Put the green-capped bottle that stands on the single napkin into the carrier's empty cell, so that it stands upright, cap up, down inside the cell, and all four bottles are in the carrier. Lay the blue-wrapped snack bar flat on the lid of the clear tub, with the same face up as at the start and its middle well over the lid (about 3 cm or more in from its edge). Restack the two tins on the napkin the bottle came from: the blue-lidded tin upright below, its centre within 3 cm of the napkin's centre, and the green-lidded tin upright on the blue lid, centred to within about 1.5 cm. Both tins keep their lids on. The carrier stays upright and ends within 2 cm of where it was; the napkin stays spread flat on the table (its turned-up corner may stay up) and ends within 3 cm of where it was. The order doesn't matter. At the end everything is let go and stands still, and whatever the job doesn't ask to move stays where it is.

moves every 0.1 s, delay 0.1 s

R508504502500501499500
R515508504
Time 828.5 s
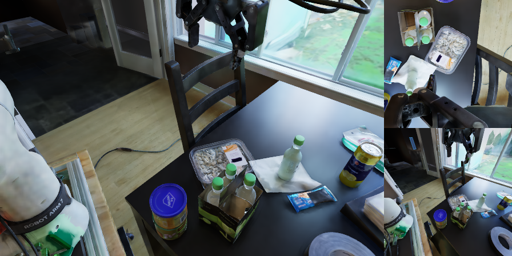C541 R505547342495599517428485568089e393479296

R532521509499504498500
R546533513498507499500
R559545517497511500500
R568553519496513501500
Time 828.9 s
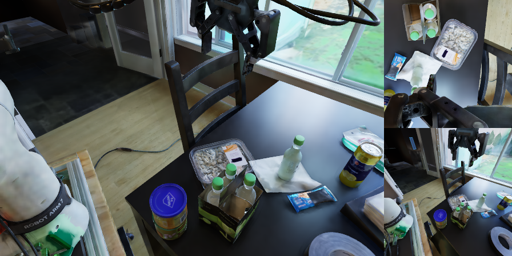C541 R513553344499599515430488570089e399478299

R574556521495516502500
R577556523495517502500
R578556523495518502500
R578555524494519501500
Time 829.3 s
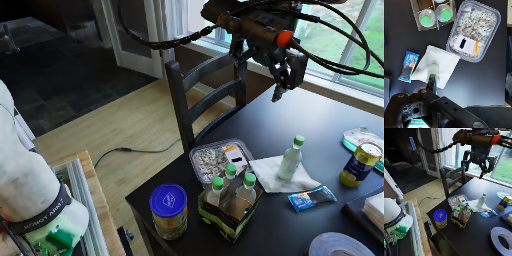C541 R531570349500599510441492580089e418476311

R577555525494518501500
R576556525495518500500
R570554524496515500500
R565552522497513500500
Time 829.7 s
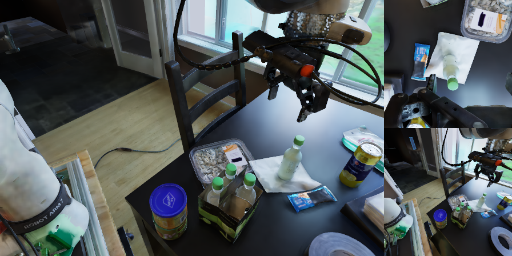C541 R551587355501600504456497590089e439481324

R551541518498510500500
R540532514499507500500
R525520509499505501500
R515512506500504501500
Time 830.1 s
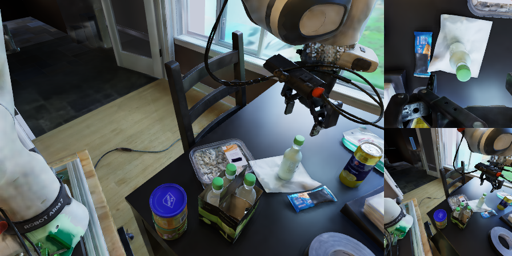C541 R564601359501600500464500593089e454490333

R509505504501503501500
R505500503
R504498502
R503497502
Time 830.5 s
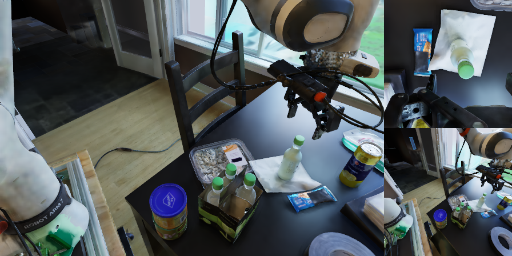C541 R566604359500600499465501594089e457493335

R502498503
R501498503
R501499502
hold
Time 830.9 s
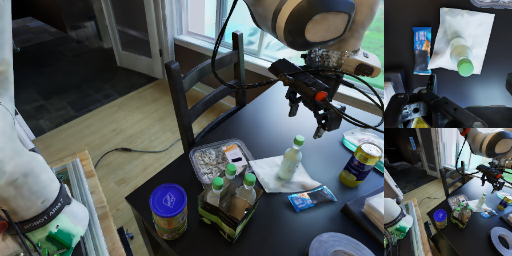C541 R567603360501600500466500594089e457493335

hold
hold
hold
R502506501500500499460
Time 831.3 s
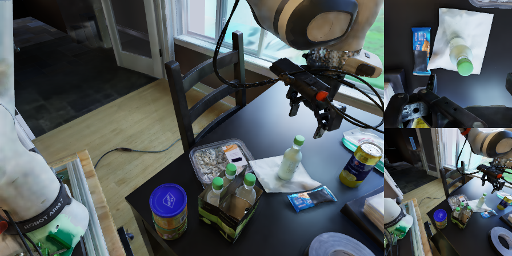C541 R567603360500600501466499594089e458493335

R506513502500500498460
R506524502500500498461
R508533502500500498471
R505533501500500499481
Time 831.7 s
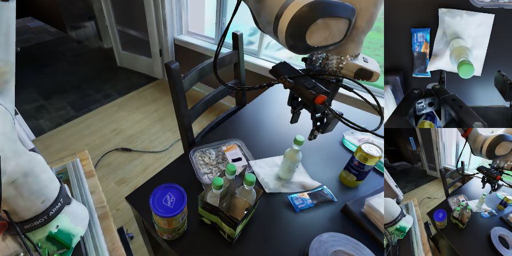C541 R567607360499600500467499594061e459494336

R502529500500499499491
R502517500
R503507501
R503501502
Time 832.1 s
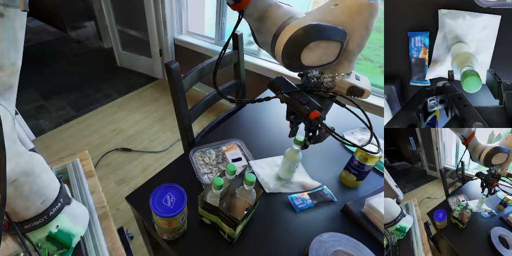C541 R567615360498600499468500595046e462497338

R504498502501499498500
R503498502
R502499501
hold
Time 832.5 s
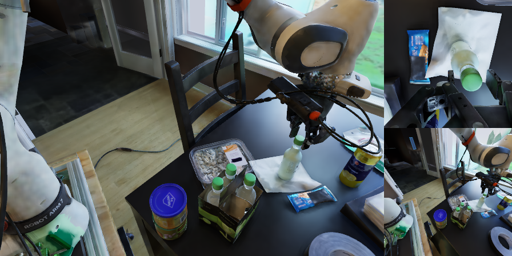C541 R568615360499600500468500595046e462498338

hold
hold
R498500499
R498500499
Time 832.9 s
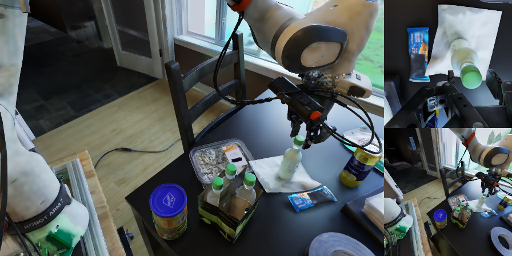C541 R568615360499600500467500594046e462498337

R498500500
R498500500
R498500500
R498500500
R498500500500500500460
R498499500500500500460
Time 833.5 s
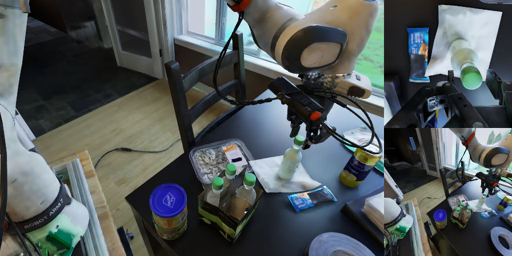C541 R568615360499600500467500594044e462498337

R499499500500500500460
R499498500500500500468
R499498500500500500475
R499498500500500500475
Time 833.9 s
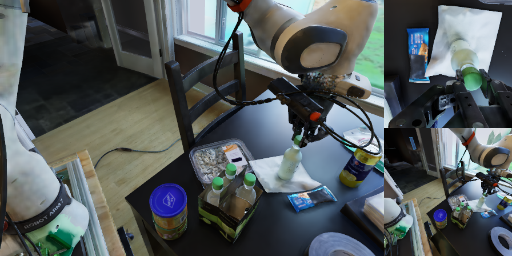C541 R568615360499600500467500594026e462498337

R499498500500500500475
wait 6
R498493500
R496486499500500501490
R496470498500502501490
R495455498499505502490
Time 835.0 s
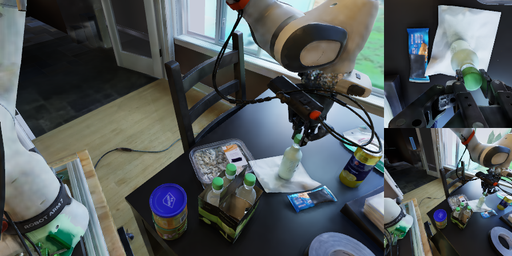C541 R567614360500600500467499594026e461496337

R489436493499513502490
R485422487498520502490
R476417477497527501490
R468418469496532501490
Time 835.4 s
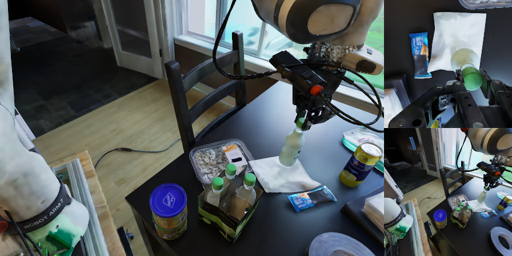C541 R565597360499600503478497597026e454490333

R456430460496536501490
R446441453496538502490
R437455447496540502490
R433463444496540501490
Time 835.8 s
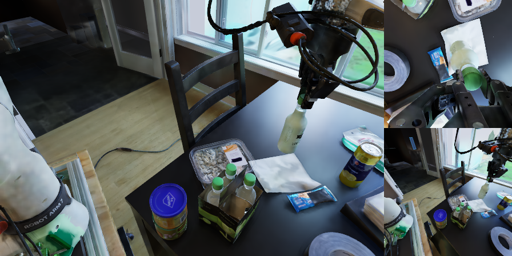C541 R554575350499600503512497599026e440481324

R431473442497539500490
R430479442497537499490
R435488444498532498490
R442493446498528498490
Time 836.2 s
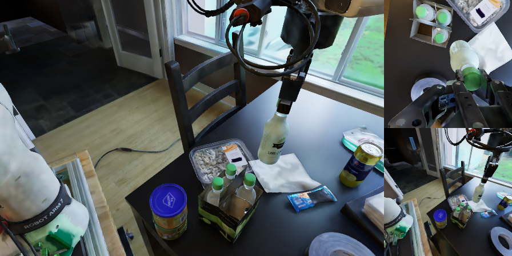C541 R536567334499600502548499588026e421476311

R455499454498521498490
R468503462498516498490
R481506473497511498490
R490507481497508499490
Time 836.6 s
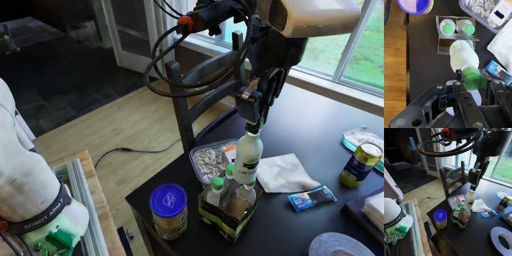C541 R521568322499600503563498578026e406476301

R499504486497506499490
R505500489496505499490
R508496489496504498490
R510494489496504498490
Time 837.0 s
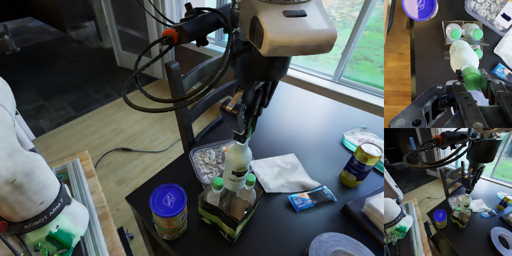C541 R517571320498600504565499576026e403477300

R510494489496504498490
R510494489496504498490
R509494491497503498490
R507494493
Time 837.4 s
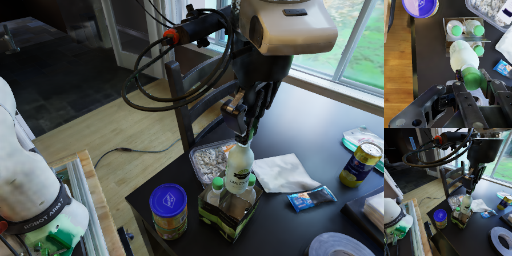C541 R518570319499600502567499575026e403477300

R506495496
R503497498
hold
hold
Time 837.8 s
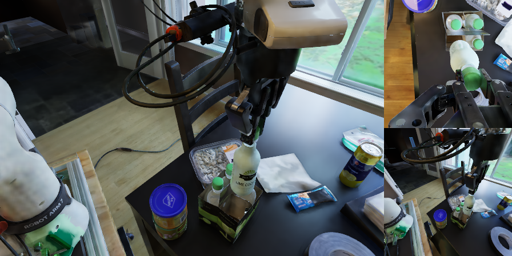C541 R520569317501600501568499573026e403477300

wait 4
R500507500
R500513500500500499490
R499526500
R499538500
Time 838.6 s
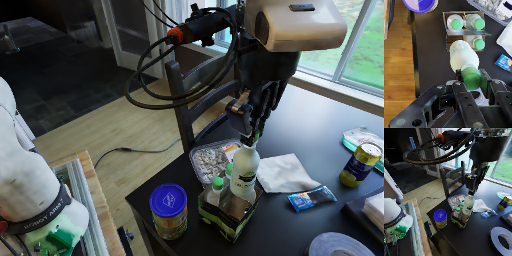C541 R520570317500600500568500573026e404476300

R498544501
R498546501
R498542501
R499538501
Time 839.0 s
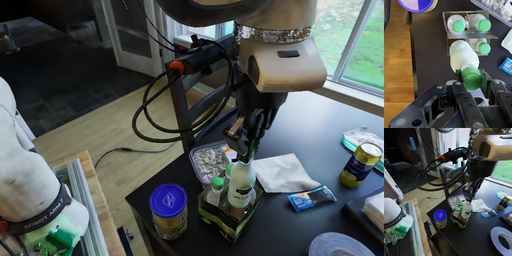C541 R519582317500600500568500573026e407476302

R500542500
R501547500
R501555500
R501561501
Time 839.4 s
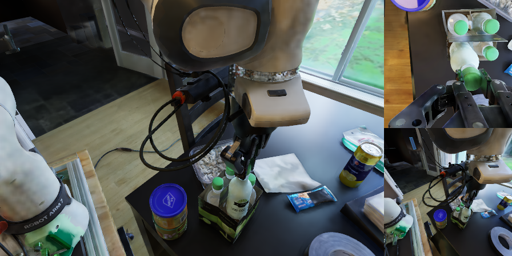C541 R520593317500600499568500573026e413476304

R501555502
R502548503
R500536503503499500490
R498526503503499500490
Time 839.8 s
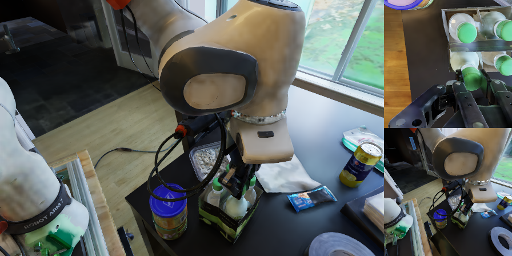C541 R519608317500600498568501573026e421476308

R498515503503499500490
R498508503503499499490
R499503504504500499490
R499501504504500498490
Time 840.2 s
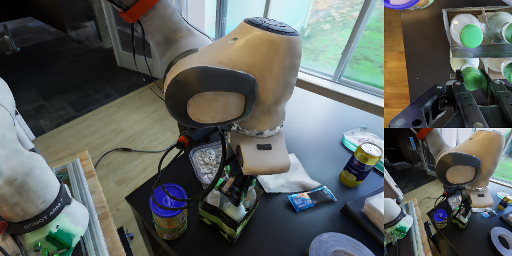C541 R519614316498600497568503573026e427477311

R499501504504500498490
R499501504504499498490
R498501503503499499490
R497501502
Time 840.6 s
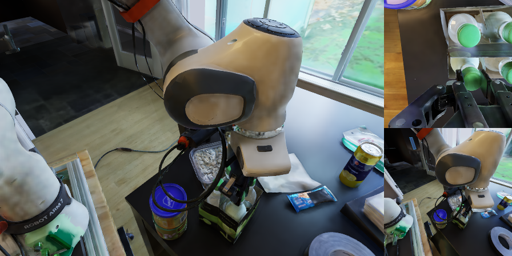C541 R520614317499600499568501573026e427477311

R497500502
R498499502
R499498501
R499498501
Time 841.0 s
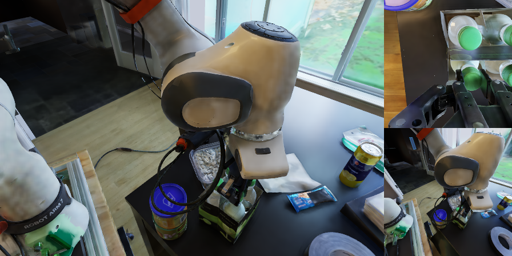C541 R519615317500600500567500574026e427477311

R499498500
R499498500
R499498500
hold
hold
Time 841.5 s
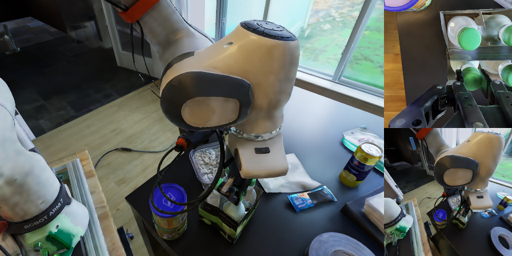C541 R519614317500600500567500574026e426476311

hold
R500500499500500500517
R500500499500500500517
R500500499500500500517
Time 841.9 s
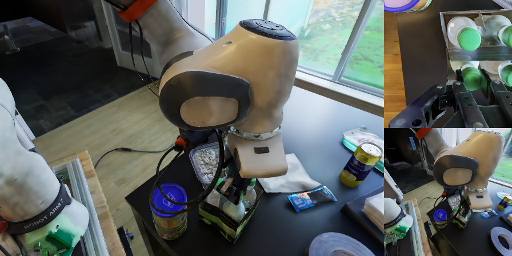C541 R519614318500600501568499574030e426476311

R500500499500500500509
R499502499
R499503499
R499503499
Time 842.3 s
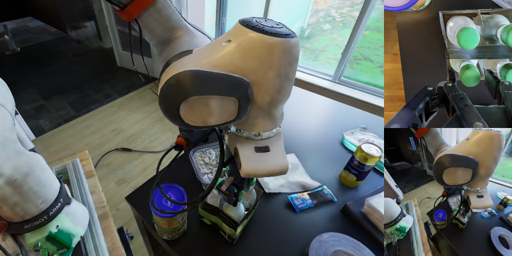C541 R519614318500600501567499574043e425476310

R499502499
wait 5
R499494499499500501500
R497487499499500502500
R499471500499499502500
R501455500499498502500
R527459507499489501500
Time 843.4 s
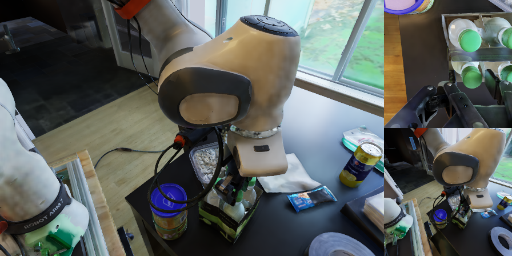C541 R518612318499600501567500574043e425476310

R550470514499482500500
R572495521498473499500
R586519528498467499500
R590541529496462501500
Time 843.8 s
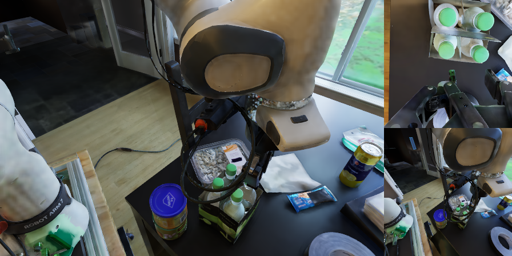C541 R530602321502600504552495585043e427477312

R591556529495459501500
R588565529495459502500
R584569528496459503500
R578567525497464503500
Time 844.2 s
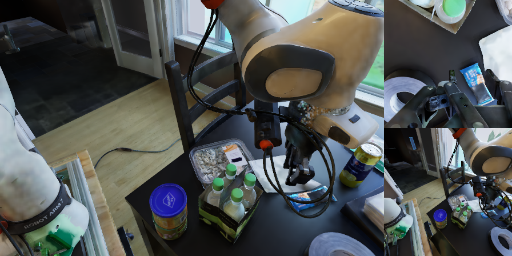C541 R552613330501600502514498599043e449486326

R572563523498469503500
R558551520499477502500
R546541518500484501500
R531528515501490501500
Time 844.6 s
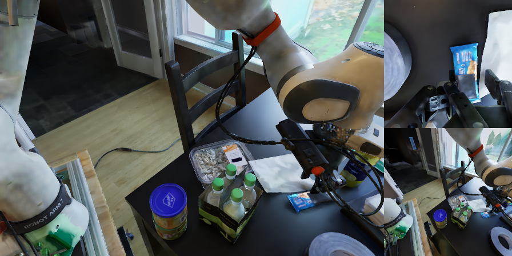C541 R571630335500600499483501599043e468502333

R521519513502494501500
R512511510502497502500
R507507508
R504505508
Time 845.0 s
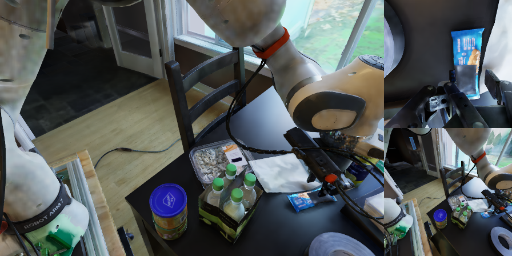C541 R577635337501600499477501597043e474508334

R502505508
R501505508
R500506508
R501505506
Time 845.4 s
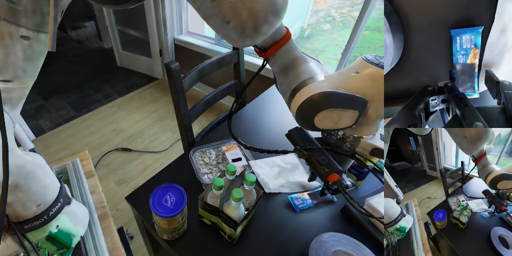C541 R577635337500600500476500597043e474509334

R501504504
R501502501
hold
hold
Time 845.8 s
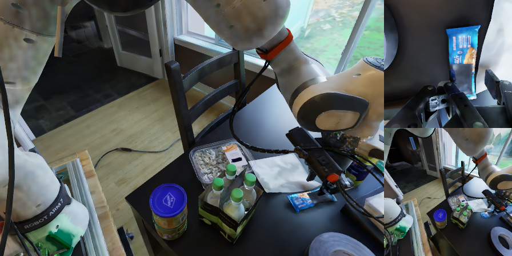C541 R577637339499600500476499597043e475510334

hold
hold
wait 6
R502505501500500499524
R504510501500499498524
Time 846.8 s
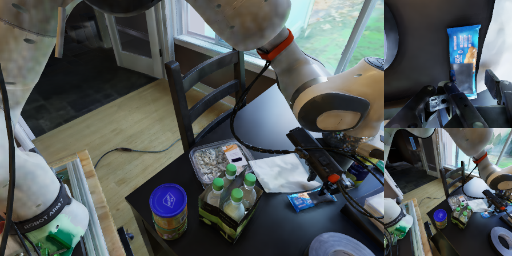C541 R578637338499600500476499597044e475511334

R507523500500499498520
R509536499500498498511
R510539498500498497500
R511538498499498497500
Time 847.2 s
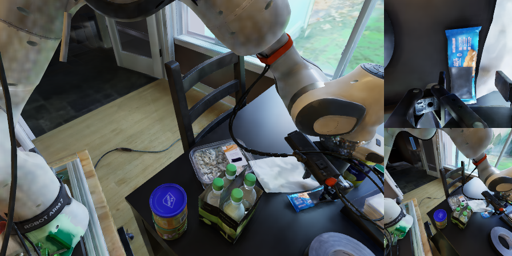C541 R577641339499600501475499597066e477512334

R509531498499499498500
R507524500499499499500
R508515500
R509508500
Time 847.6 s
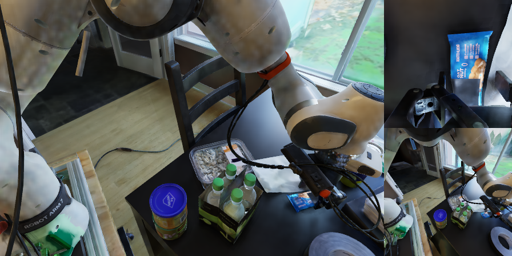C541 R577650338498600500474499597066e480517334

R509505500
R508503500
R507504500
R506504499
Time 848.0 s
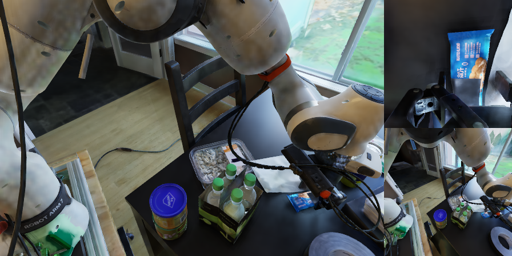C541 R577650338498600500474499596066e480518334

R506504499
R505504499
R503503500
R502501501
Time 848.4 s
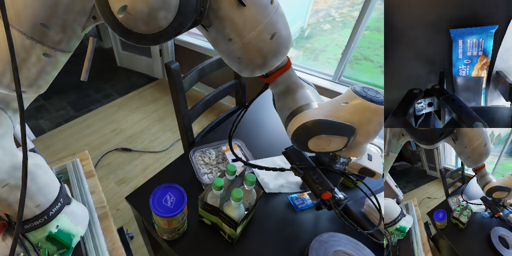C541 R579651338499600500474500596066e481519334

hold
hold
hold
hold
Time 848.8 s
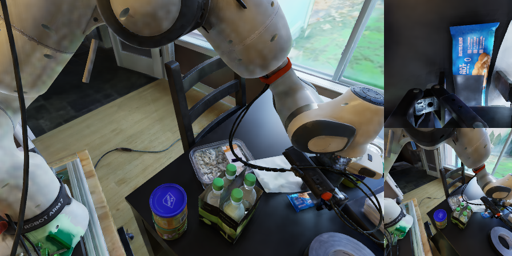C541 R579652338500600500474500596066e481520334

hold
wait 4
R498499500500500500460
R498499500500500500460
R498499500500500500460
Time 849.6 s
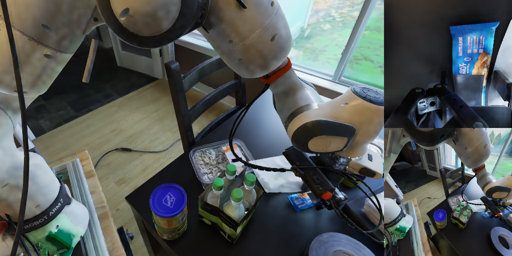C541 R579652338500600500474500596058e481520334

R498499500500500500460
R498499500500500500460
R498499499500500500462
R498499499500500500462
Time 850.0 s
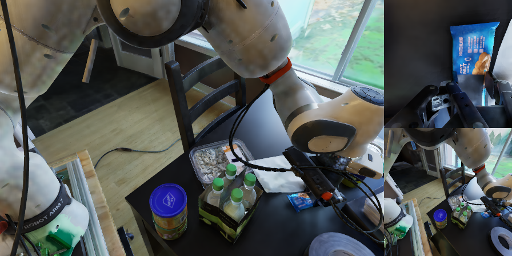C541 R579652338500600500474500596039e481520334

R498499499500500500462
hold
hold
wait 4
R497492500500500501490
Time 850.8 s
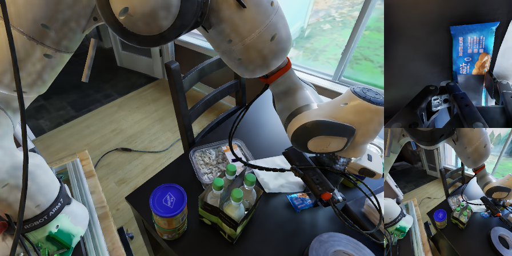C541 R579652338500600500474500596039e481519334

R496485500500500502490
R492467502
R487452503
R472439511500499501490
